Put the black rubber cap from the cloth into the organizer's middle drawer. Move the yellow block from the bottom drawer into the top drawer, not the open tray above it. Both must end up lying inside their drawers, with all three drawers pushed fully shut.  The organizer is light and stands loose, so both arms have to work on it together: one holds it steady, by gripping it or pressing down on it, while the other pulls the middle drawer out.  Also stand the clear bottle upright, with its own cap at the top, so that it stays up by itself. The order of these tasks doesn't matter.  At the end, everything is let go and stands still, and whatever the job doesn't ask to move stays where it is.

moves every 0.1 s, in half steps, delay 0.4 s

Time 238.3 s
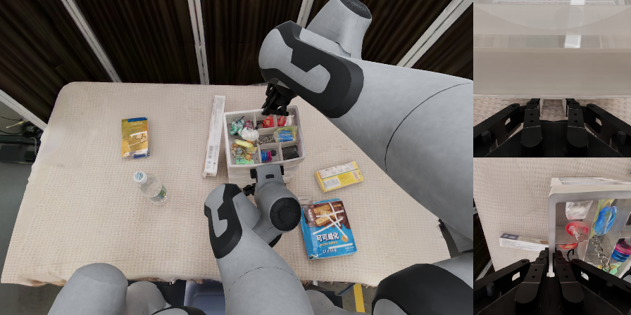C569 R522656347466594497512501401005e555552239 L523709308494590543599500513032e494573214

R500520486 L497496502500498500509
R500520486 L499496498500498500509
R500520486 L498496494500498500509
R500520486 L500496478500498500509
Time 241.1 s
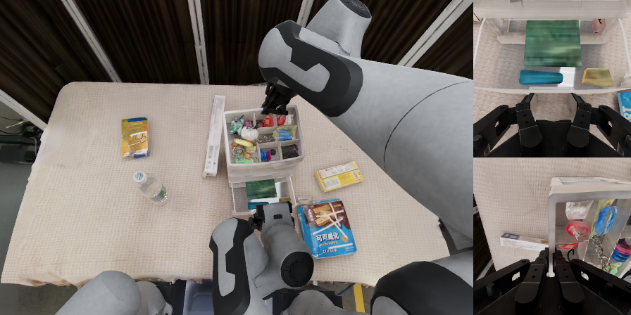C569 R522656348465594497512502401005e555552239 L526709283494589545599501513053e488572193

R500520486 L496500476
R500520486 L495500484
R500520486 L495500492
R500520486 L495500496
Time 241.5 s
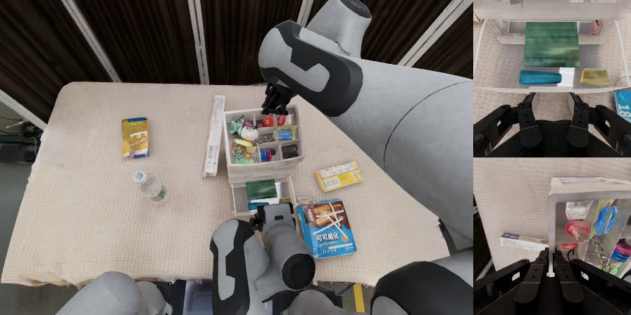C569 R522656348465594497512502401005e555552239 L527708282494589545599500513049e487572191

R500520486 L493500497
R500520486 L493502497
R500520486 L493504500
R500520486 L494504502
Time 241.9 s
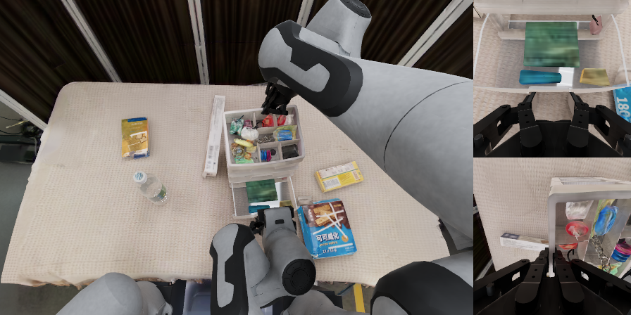C569 R522656348465594497512502401005e555552239 L527707280495589545599500513049e486572190

R500520486 L495504503
R500520486 L497504502
R500520486 L498504501
R500520486
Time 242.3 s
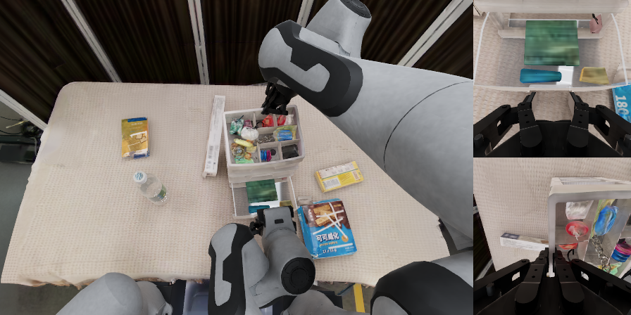C569 R522656348465594497512502401005e555552239 L527707280495590543599499513049e485570191

R500520486
R500520486
R500520486
R500520486
R500520486
R500520486
R500520486
R500520486
R500520486 L502494499498498501500
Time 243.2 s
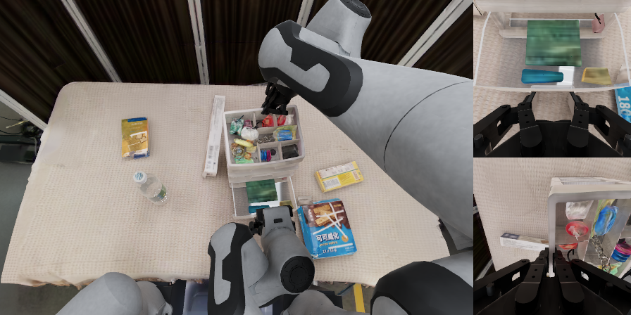C569 R522656348465594497512502401005e555552239 L526707280495590543599500513049e485570191

R500520486 L503488493496498501500
R500520486 L507470478487498499494
R500520486 L513450465480498499494
R500520486 L518436455475502497488
R500520486 L523430447471506495494
R500520486 L523440454473514496490
R500520486 L519450466475520497495
R500520486 L512462482478532500491
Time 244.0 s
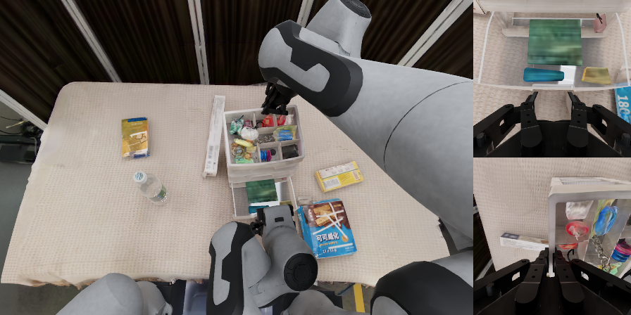C569 R522656348465594497512502401005e555552239 L527704278493592538599501515043e481567192

R500520486 L511468495482540502495
R500520486 L510470501483548504490
R500520486 L510472505483550504494
R500520486 L512472507482552505490
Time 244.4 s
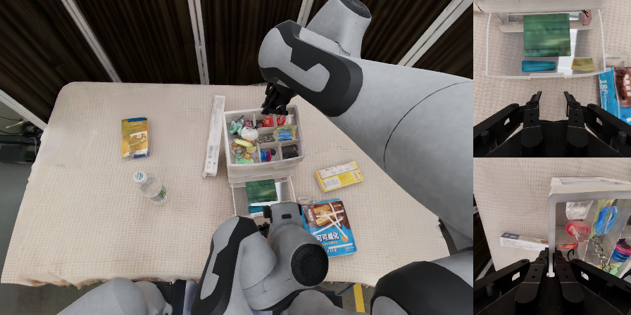C569 R522656348465594497512502401005e555552239 L530696273497596529600502506032e473560197

R500520486 L513470508481552503495
R500520486 L517466511482552502490
R500520486 L519464511482552502494
R500520486 L518466510482552502490
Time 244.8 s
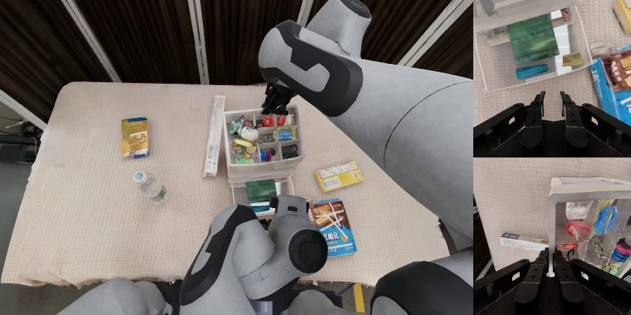C569 R522656348465594497512502401005e555552239 L531693275500597523598505481022e468555205

R500520486 L518466510483552504495
R500520486 L519468511483552504490
R500520486 L519470511486552504494
R500520486 L520476516488554503493
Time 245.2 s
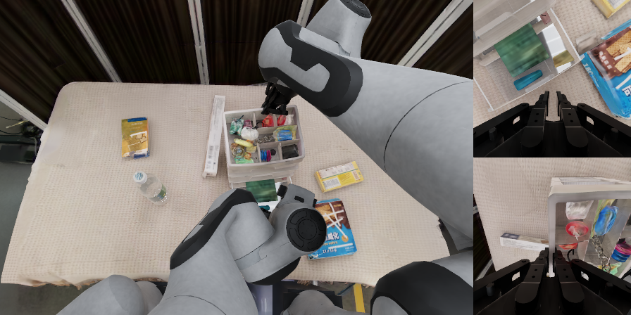C569 R522656348465594497512502401005e555552239 L533690277502599516589505455012e463552214

R500520486 L520484520488552503500
R500520486 L522494524488552503500
R500520486 L520502530491552504500
R500520486 L521510539494552506499
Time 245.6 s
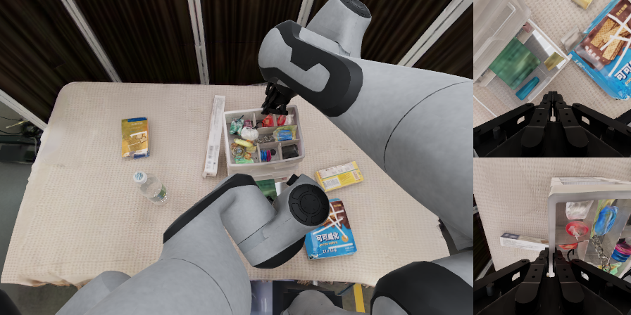C569 R522656348465594497512502401005e555552239 L534686280503600508574503432002e461551220

R500520486 L519518545497550507499
R500520486 L521524546498550508499
R500520486 L522526548498552508499
R500520486 L521526544498546508499
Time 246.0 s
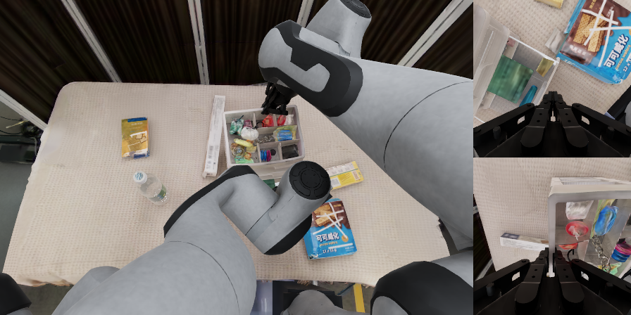C569 R522656348465594497512502401005e555552239 L537685282506600500552496415002e463552222

R500520486 L519524540498540508499
R500520486 L517530530499530506499
R500520486 L516534521499522506499
R500520486 L513548513498512504499
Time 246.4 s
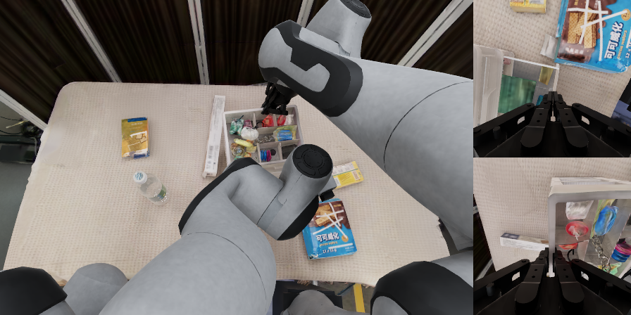C569 R522656348465594497512502401005e555552239 L539687288504600496527495404002e469555223

R500520486 L512554507498506504499
R500520486 L509550506
R500520486 L510546508
R500520486 L511540510501500502499
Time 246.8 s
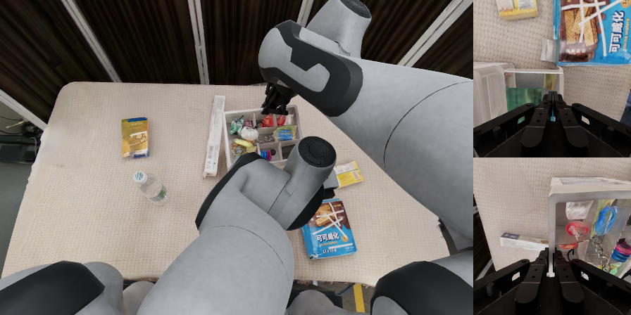C569 R522656348465594497512502401005e555552239 L540691290503600494515493401002e475558224

R500520486 L513534513
R500520486 L511530514
R500520486 L510526515
R500520486 L510520515
